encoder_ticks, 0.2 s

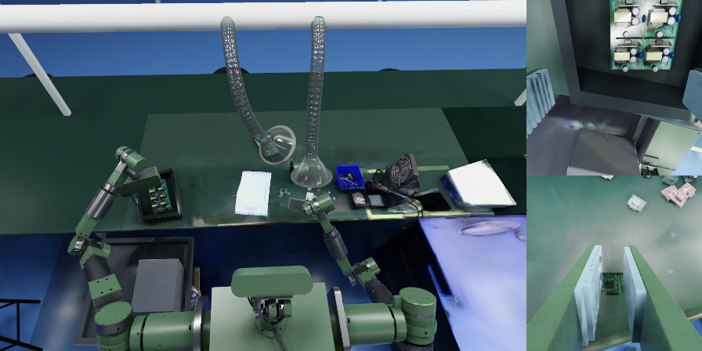R joints 134 -91 -115 -99 -5 114 35, 532 -206 48, 53 -17 -83, -27 -96 3, 14. L joints -142 -57 128 -93 -57 116 -55, 551 459 121, 0 0 -100, 30 -95 0, 86. Camera -141 33 1258, 57 -4 -82, -4 -100 1
3571,1017,736,917,1987,3344,2447,14,429,1397,3506,990,1402,3371,1421,86

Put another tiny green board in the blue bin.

3538,1071,802,854,2015,3349,2382,10,429,1397,3506,990,1402,3371,1421,86
